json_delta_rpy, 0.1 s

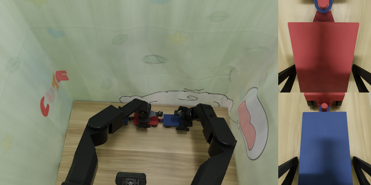R 509 -235 30, 1 59 -81, 100 -1 0, 98. L 510 -44 31, 0 -12 -99, -100 2 0, 98. Camera 10 -37 1319, 47 3 -88, 5 -100 -1

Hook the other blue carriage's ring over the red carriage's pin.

{"right": {"grip": 1.00}, "left": {"rotation": {"roll": 0.2, "pitch": 0.0, "yaw": -0.1}, "grip": 1.00}}
